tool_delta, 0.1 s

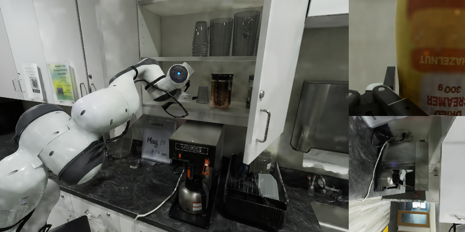R 4 124 980, -3 25 97, -100 -2 -3, 75. Camera 778, 0 30 96, 100 0 0

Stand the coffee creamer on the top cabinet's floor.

R484492540503501500460
